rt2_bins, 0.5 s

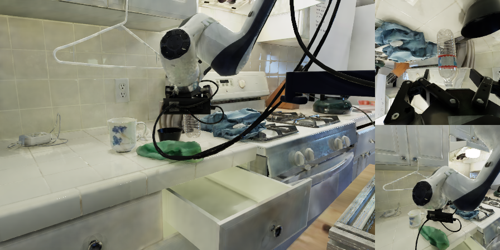R 597 60 149, 55 -69 -47, 77 64 -3, 88. Camera -28 669 249, 71 -67 -20, -69 -73 0

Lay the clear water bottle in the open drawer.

0 130 127 129 128 127 128 0
